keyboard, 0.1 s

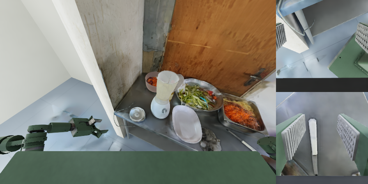R 865 646 73, 1 100 0, -86 1 -50, 43. L -237 644 269, 44 82 37, 64 0 -77, 85. Base. Head 0 48. Camera 804, 0 74 68, 100 0 0

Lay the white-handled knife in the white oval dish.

R> x1 B 5 2 0.4
